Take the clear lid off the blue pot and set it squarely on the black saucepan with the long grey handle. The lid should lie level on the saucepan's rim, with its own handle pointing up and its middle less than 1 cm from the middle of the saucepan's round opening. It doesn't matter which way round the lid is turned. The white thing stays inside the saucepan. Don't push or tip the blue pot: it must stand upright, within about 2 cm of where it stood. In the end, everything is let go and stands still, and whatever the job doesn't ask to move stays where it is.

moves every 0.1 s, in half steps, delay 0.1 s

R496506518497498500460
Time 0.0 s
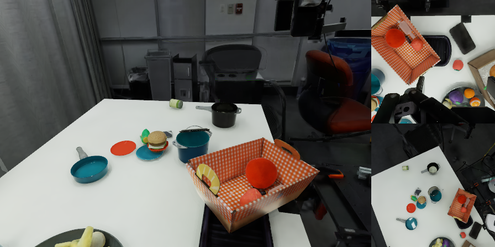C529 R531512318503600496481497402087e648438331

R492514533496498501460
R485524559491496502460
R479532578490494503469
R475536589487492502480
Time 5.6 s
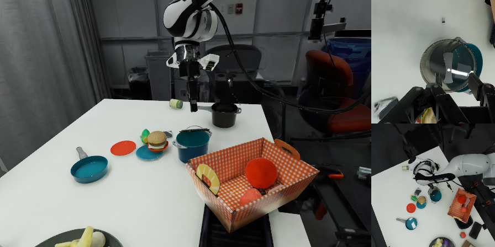C529 R507585425508588453504453412044e577478377

R486498508500500507500
R488498507499500506500
R489498506
R492498506
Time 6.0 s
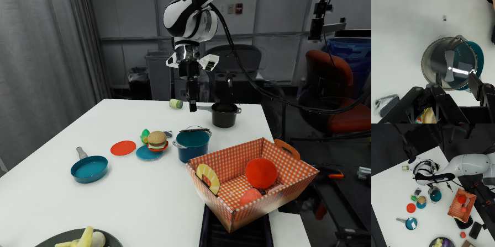C529 R505585426506588453505453412044e577478378

R495500504
hold
hold
hold
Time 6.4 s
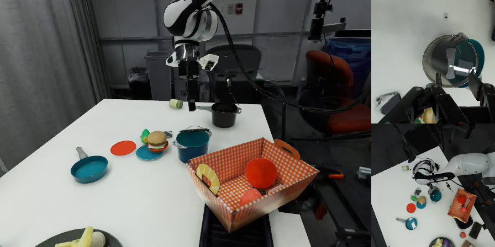C529 R505585426505588453506453412044e577479378

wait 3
R504508495498500501500
R506516491
R508532481494500502500
R511542474492500503500
R512540476492500503500
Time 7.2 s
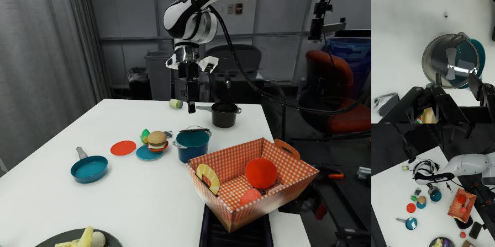C529 R505587425505587452506451413044e577480378

R512536479
R510528480
R508522481
R508518484
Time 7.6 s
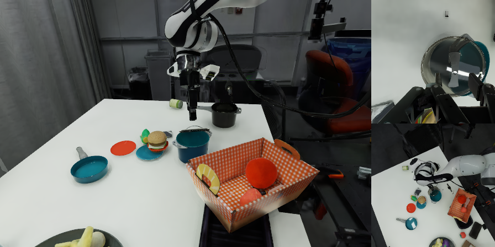C529 R505593422504586449507449414044e576481379

R508516484
R508516484
R508516484
R509514486
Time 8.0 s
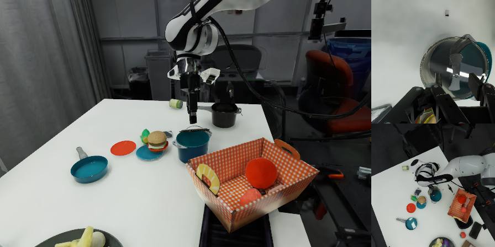C529 R506595421504586449507449414044e576481379

R508512487
R507508490
R507506490
R507504492
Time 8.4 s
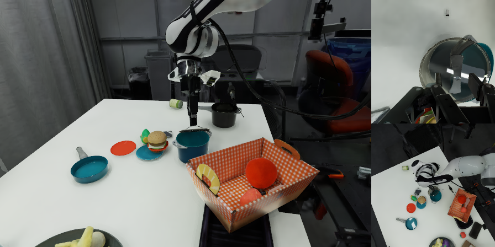C529 R506597420504586449507449414044e576481379

R507502492
R507502492
R507502492
R507500492
R505498494
R504494495
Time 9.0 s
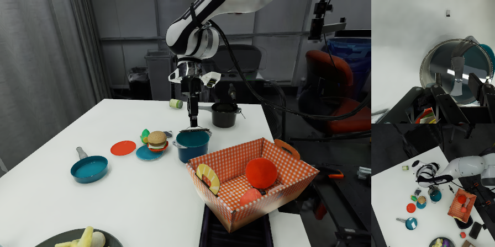C529 R506598420504586449507449414044e576481378

R503492498
R504490499
R503492500
R503496500
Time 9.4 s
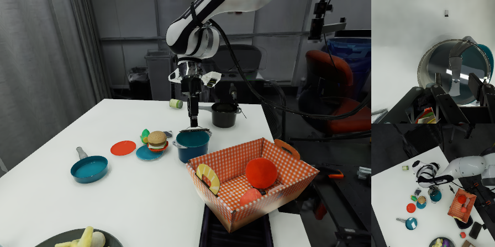C529 R506597419504586449507449414044e576480378

hold
hold
R501504502
R498504501
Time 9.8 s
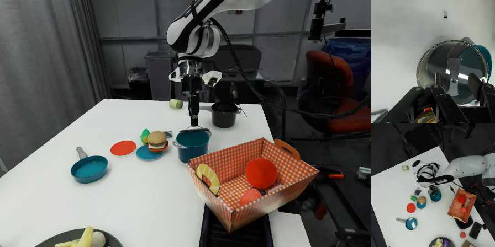C529 R507597419504586449507449414044e577480378

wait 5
R500502503500500500460
R500502503500500500460
R500502503500500500460
R498502501500500500469
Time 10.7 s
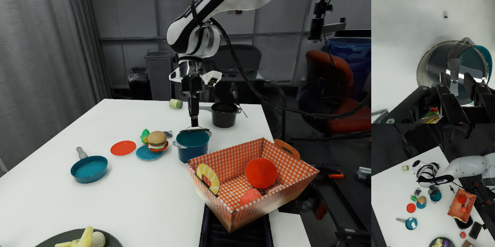C529 R507597419504586449507449414026e576480378

R498502501500500500479
R498502501500500500488
R498502501500500500488
R498502501500500500488
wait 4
R498492501
R498482501
R500456503
R502432506
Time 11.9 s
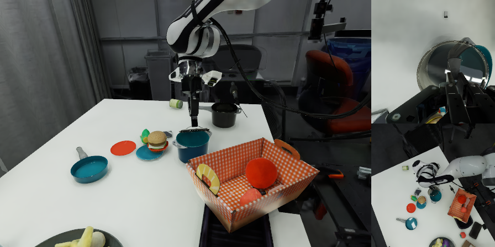C529 R506596419503586450507449414012e577479378

R515400516510500500490
R529376526522500499490
R552382539530500497490
R565400543535502496490
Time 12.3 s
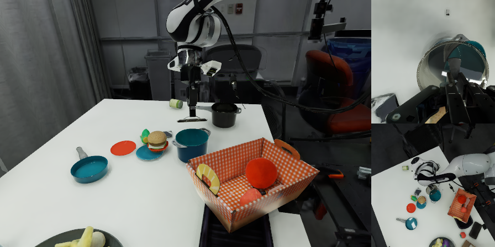C529 R506586425502589455509455411012e579475376

R574426545536502498490
R579452548536504498490
R584470552536504498490
R584478552536502498490
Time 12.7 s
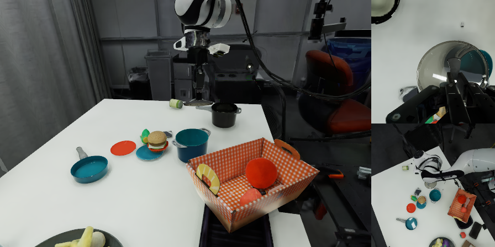C529 R512576436500596473509473404012e584465371

R583482553533502498490
R581484554532502499490
R579484555532500499490
R562486533524500499490
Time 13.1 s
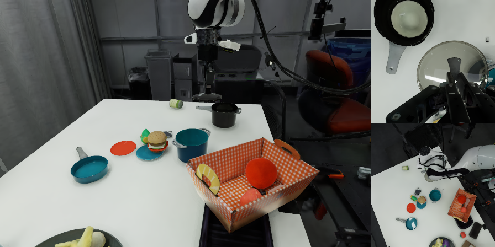C529 R522575448500600490508490401012e588460368

R560490533514500499490
R559492535509498498490
R564494549506498498490
R557496542
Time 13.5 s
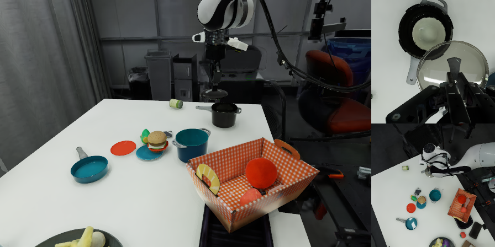C529 R529575455500600498507498400012e591458368

R551504541
R542512536
R535518534
R530518530
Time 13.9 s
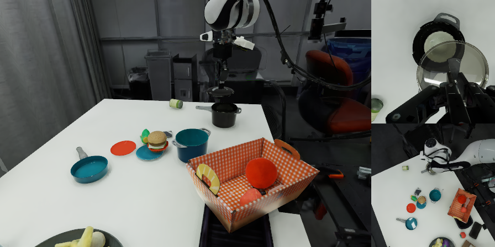C529 R537576463500600500507500400012e592458371

R521514524
R512514519
R505514514
R503514510
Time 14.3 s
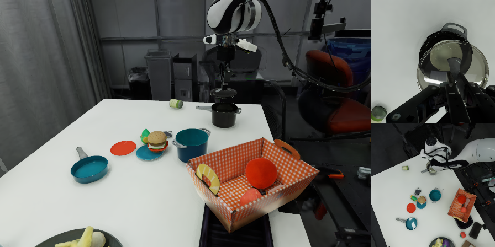C529 R540579466501600500507500400012e592460373

R502516509
R500514507
R499512506
R498512504
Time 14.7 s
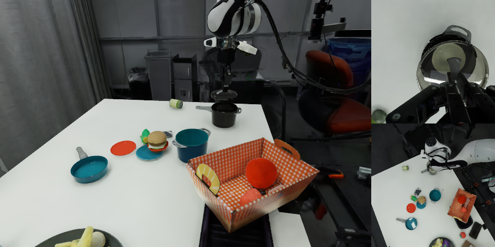C529 R541581467502600500507500400012e591461373

R497506502
R496502501
R496500501
R494498502
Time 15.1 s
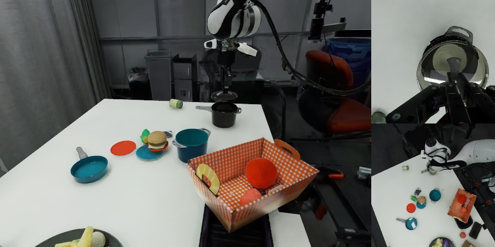C529 R541583467502600500507500400012e591462374

R496498501
R496498501
hold
hold
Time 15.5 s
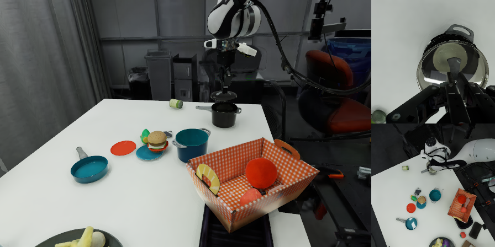C529 R541583467501600500508500400012e591462375

hold
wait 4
R506512498
R510524497
R512538496
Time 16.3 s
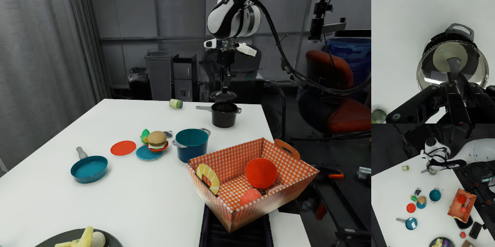C529 R540583467500600500508500400012e591462375

R515546496
R514546495
R512538496
R508532497
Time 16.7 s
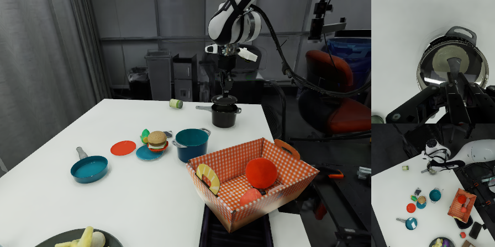C529 R542589467501600500508500400012e590463376

R506526498
R505524496
R505524496
R505522496
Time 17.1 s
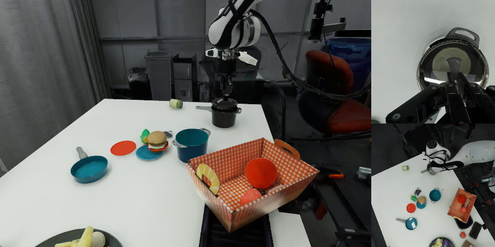C529 R542592467501600500508500400012e589465377

R506522498
R506516498
R506512498
R503508498
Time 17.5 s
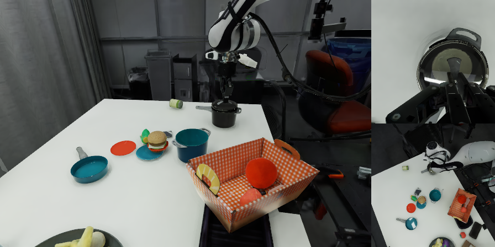C529 R542594467501600500508500400012e589466378

R503506498
R503506498
R503506498
R503504498
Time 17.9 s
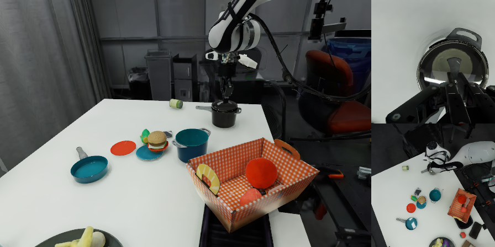C529 R542594467501600500508500400012e589466378

hold
hold
hold
hold
R500500500501500502532
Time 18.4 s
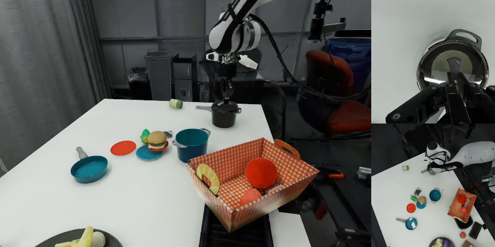C529 R543595467501600500508500400012e589466378

R500500500501500502532
R502500499500500500531
R500498497500500500522
R500498497500500500512
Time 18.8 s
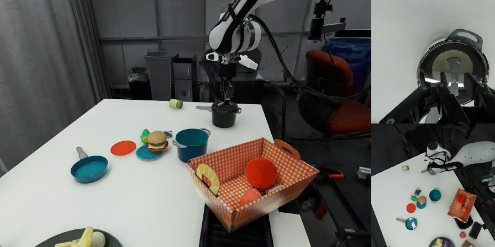C529 R543595467500600500508500400041e589466378

hold
hold
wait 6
R500484500
R500472500
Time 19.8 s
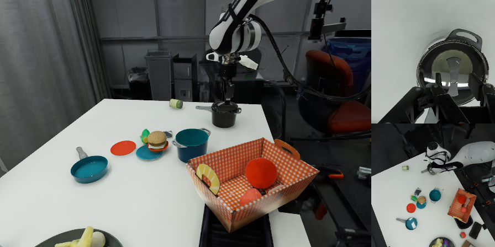C529 R543595467500600500508500400044e589465377

R502442499
R503416498
R508390494
R512372493496500495500
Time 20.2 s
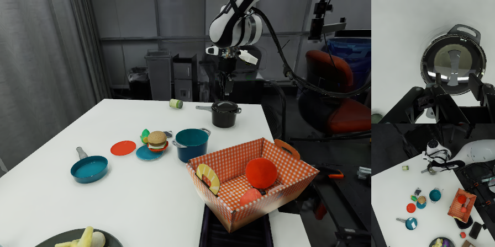C529 R541586467498600501509502400044e592461375

R514384492496502495500
R512402493497504492500
R512442493498504491500
R509474496498504491500
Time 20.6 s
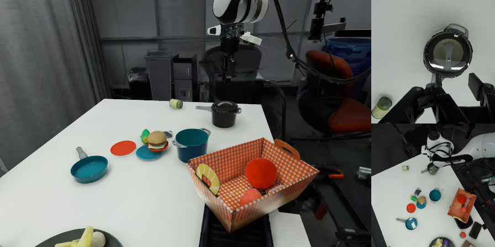C529 R542569467496600501509501400044e597455372

R509494498498504491500
R509504498497504490500
R510504500497504490500
R510504500500504490500
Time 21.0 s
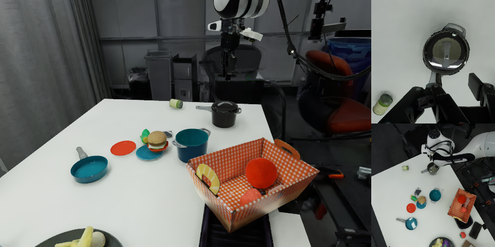C529 R542568466497600500509500400044e598454371

R505502504500504493500
R502502506501502494500
R500502507
R499502508
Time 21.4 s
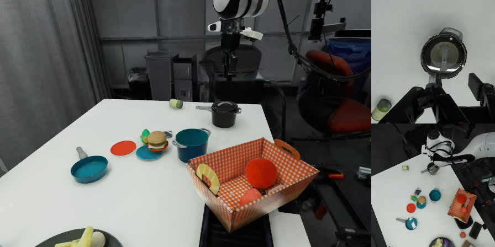C529 R543568466499600500508500400044e598454370

R498502507
R498502504
hold
hold
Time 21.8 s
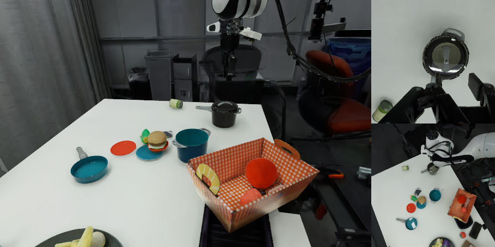C529 R543569467500600500508500400044e597455371

hold
hold
hold
hold
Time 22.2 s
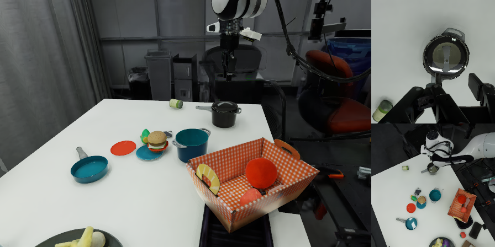C529 R543568467500600500508500400044e597455371

hold
hold
hold
hold
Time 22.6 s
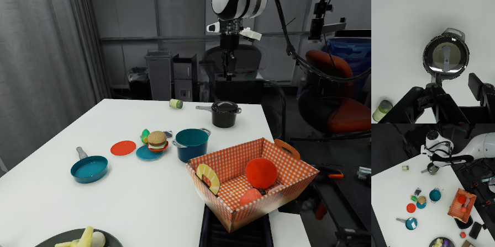C529 R543568467500600500508500400044e597455371

hold
hold
hold
hold
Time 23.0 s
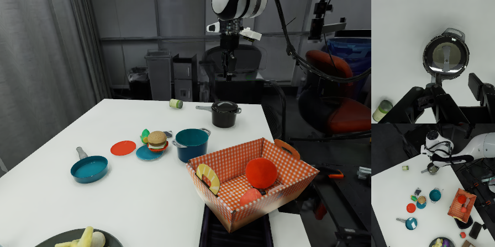C529 R543568467500600500508500400044e597455371

done
